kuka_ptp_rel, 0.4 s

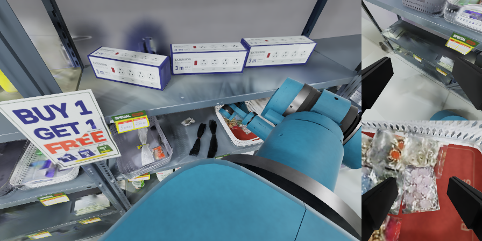R joints 96 -64 93 95 -9 -112 -77, 182 -799 52, -21 -52 -83, -92 40 -2, 60. L joints -98 -63 166 -123 36 87 -76, 487 300 117, 78 0 -62, 0 -100 0, 72. Torso joints 414. Base. Head -49 46. Camera 40 -44 772, 46 -52 -72, -75 -66 0

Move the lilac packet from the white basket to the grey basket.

R: PTP_REL {A1 -0.87, A2 -0.08, A3 -0.25, A4 0.05, A5 0.00, A6 1.35, A7 -0.38}
R: GRIP(60.1)
